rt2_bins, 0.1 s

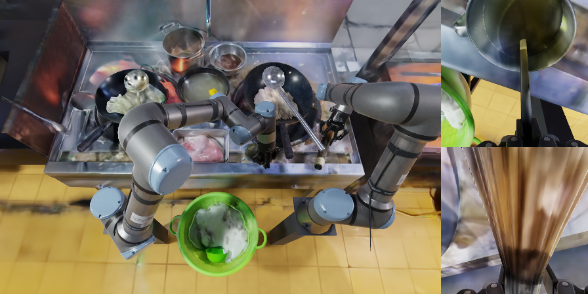R 367 -526 53, -59 27 -76, -42 -91 0, 42. L 211 -204 124, -35 -15 -93, 40 -92 0, 12. Camera -220 12 1202, 43 -1 -90, 0 -100 1

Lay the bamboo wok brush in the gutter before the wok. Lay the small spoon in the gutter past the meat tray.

0 128 128 128 128 128 128 251 122 125 142 128 128 128 253
